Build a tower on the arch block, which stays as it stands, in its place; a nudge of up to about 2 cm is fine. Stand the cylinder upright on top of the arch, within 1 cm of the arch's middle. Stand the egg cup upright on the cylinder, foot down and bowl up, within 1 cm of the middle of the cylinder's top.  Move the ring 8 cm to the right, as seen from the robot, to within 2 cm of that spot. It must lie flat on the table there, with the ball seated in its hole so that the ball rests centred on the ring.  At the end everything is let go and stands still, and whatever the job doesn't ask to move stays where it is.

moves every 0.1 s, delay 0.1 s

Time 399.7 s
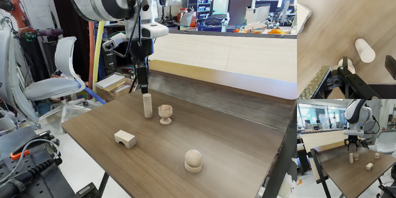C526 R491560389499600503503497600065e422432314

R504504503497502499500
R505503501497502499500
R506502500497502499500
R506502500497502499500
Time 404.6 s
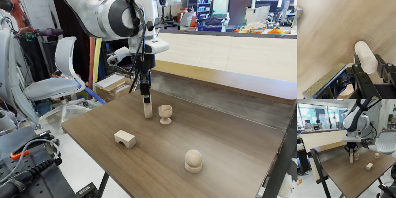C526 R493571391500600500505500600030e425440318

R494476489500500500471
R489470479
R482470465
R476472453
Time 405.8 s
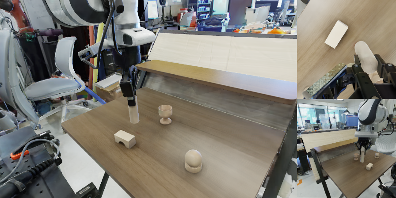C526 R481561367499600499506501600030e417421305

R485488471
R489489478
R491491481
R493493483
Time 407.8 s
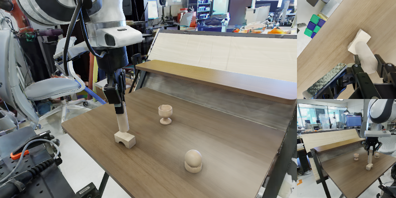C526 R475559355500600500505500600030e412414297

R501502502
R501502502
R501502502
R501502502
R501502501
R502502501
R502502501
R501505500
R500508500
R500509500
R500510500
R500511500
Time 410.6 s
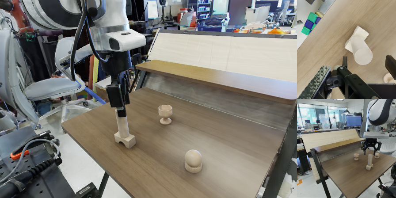C526 R477561356501600501505499600066e413416299

R545504516499500502505
R534509512
R533514517498500502506
R532515523498500502506
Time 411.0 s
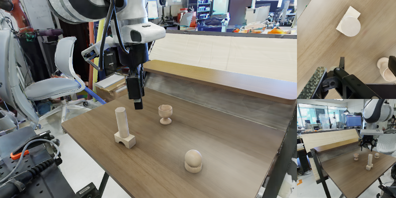C526 R489559361502600502505498600074e418420302

R535514529498500502500
R529511523498500503500
R527512525498500503500
R524512524
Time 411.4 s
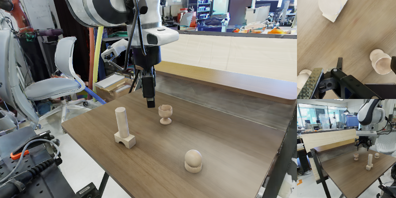C526 R498562368502600501504499600080e423427307

R522511524
R519511523
R516510520
R510507515
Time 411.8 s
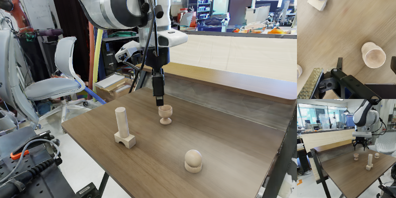C526 R503564373502600501504499600080e426433310

R507508512
R505508509
R504509508
R503509507
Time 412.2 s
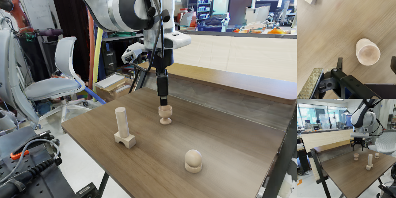C526 R506567377502600501503499600080e428437313

R503509507
R503509507
R502507505
R501505504
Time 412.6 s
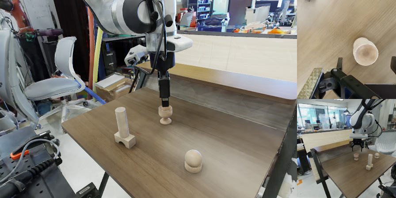C526 R508569379502600500503499600080e429440314

R499503502499502502500
R498502501499502502500
R498501501499502502500
R498501500499502502500
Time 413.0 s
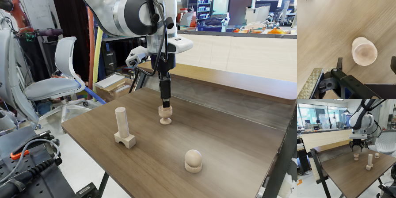C526 R508570379502600500503500600080e430441314

hold
hold
hold
hold
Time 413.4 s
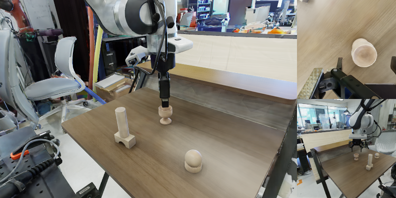C526 R508570380500600500504500600080e430442315

hold
hold
hold
hold
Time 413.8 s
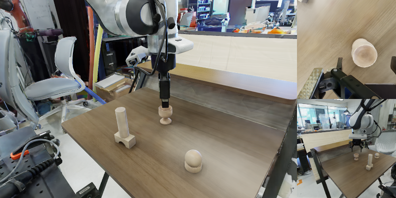C526 R508570380500600500505500600080e431442314

R500507500
R500512500
R500517500
R501514500
R503513501
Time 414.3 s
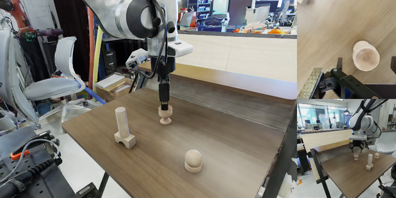C526 R507572379499600499505501600080e431443315

R504510502
R505510503
R505510503
R504511503
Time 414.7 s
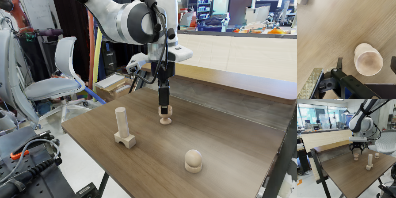C526 R507576379498600498505502600080e432445316

R504511503
R504508503
R504505503
R504502503
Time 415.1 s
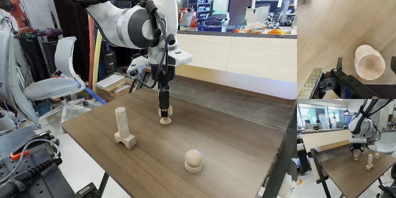C526 R507578379498600498505502600080e432447316

R504501503
R503501502
R502501501
hold
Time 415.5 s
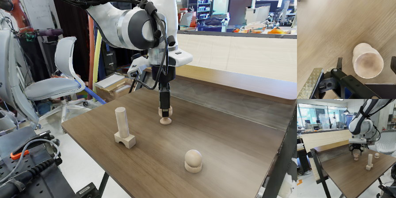C526 R508579380500600500505500600080e433447316

hold
hold
hold
hold
R500500499500500500460
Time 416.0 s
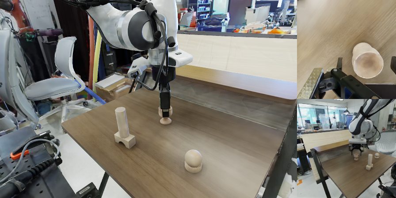C526 R508579380500600500505500600080e433447316

R500500499500500500460
R500500499500500500460
R499500499500500500460
R499500499500500500460
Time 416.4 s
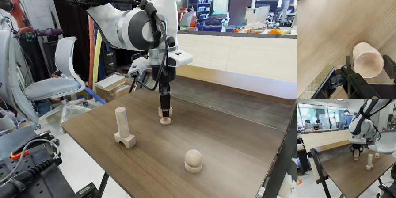C526 R508579380500600500505500600052e433447316

R499500499500500500460
R499489499500500500460
R499479499500500500460
R491460493
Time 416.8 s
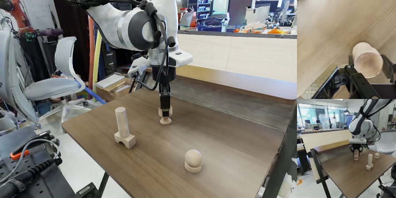C526 R508579380500600500505500600048e432446316

R482443486
R465436472
R450435460
R453452463498499502490
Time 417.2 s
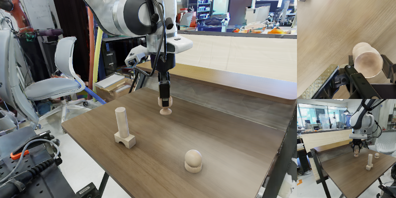C526 R508569380502600502505498600048e430441314

R448455459497499502490
R445456456
R441453452
R453461461
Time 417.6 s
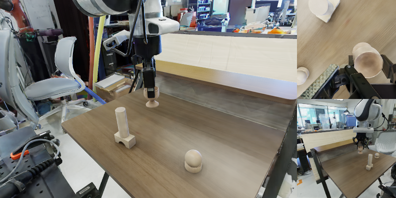C526 R495555371500600501504499600048e421424305

R452458460
R459466464
R463473467
R469479471
